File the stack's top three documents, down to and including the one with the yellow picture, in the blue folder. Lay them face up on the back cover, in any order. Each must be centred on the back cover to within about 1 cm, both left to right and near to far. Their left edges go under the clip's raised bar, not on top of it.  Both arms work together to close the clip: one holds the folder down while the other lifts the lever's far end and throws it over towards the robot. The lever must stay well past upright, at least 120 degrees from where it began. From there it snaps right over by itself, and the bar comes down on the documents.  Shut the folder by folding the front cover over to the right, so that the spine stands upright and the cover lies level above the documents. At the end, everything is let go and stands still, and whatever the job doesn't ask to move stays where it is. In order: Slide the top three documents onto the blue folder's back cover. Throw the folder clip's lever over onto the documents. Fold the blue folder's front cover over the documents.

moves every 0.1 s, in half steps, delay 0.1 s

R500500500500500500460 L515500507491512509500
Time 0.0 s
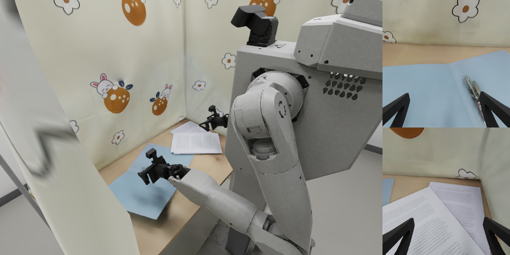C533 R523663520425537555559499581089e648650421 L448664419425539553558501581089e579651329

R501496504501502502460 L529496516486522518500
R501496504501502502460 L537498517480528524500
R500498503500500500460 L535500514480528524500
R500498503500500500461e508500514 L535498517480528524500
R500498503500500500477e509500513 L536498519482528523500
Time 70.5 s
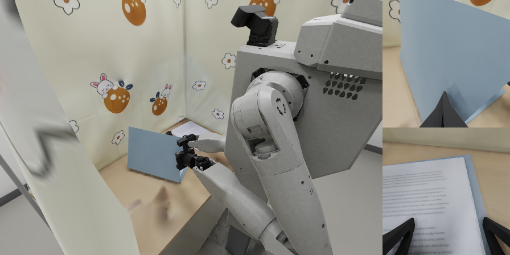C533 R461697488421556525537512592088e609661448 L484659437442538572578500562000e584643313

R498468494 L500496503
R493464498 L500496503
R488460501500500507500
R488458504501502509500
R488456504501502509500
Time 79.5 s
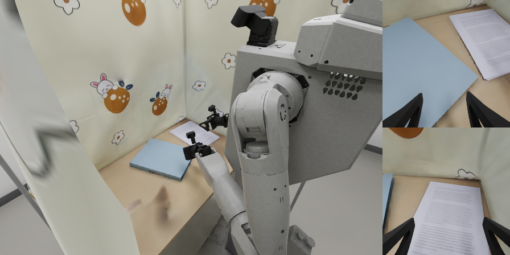C533 R523663520426537555559499581088e647651422 L499673462464556575590499544061e560653321

Re500500500 L503498490e471496481
L509488489
Re500500500 L501486487501502502522e477494479
Re500500500 L501492492500500500522e470494480
L505488484498500501512
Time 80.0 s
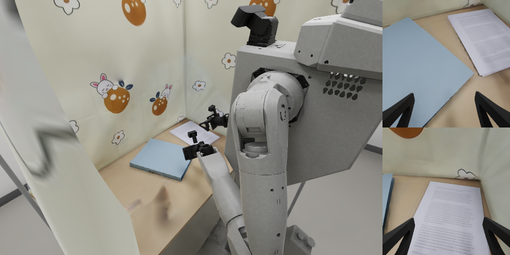C533 R523663520426537555559499581088e647651421 L501671460464556574590499544083e555652317

Re499500498 L505488489e476492480
Re500500500 L502492493e470494482
Re500500500 Le462494485
L501486487
L499484488
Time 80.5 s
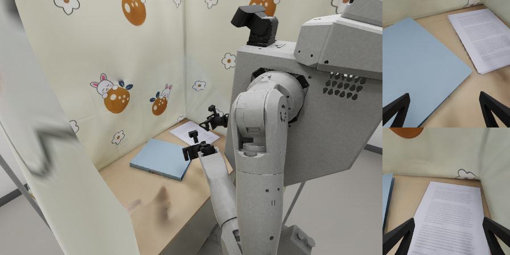C533 R523663520425537555559499581088e647651421 L502669458464557574590499544089e549650313

L502492493
L502502496
L502504496
L503502498
hold
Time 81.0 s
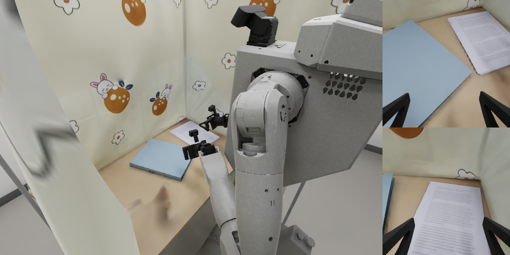C533 R523663520425537555559499581088e647651421 L503667457464556575590499543089e548650312

hold
hold
hold
hold
hold
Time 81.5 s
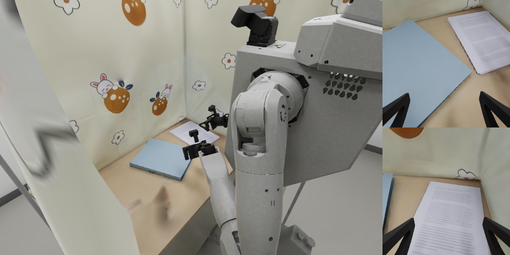C533 R523663520425537555559499581088e647651421 L503667457464556575590499543089e548649312

hold
hold
hold
hold
hold
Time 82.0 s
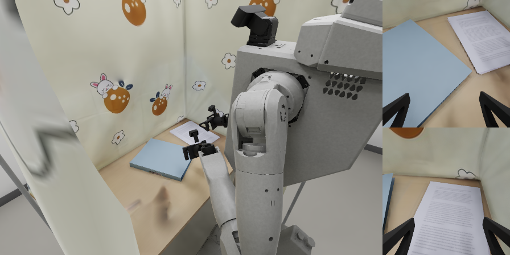C533 R523663520425537555559499581088e647651421 L503667457464556575590499543089e548649312

hold
hold
hold
hold
hold
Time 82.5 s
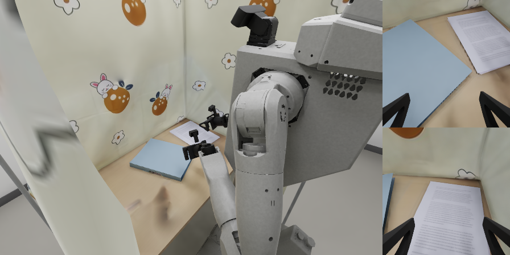C533 R523663520425537555559499581088e647651421 L503667457464556575590499543089e548649312

done
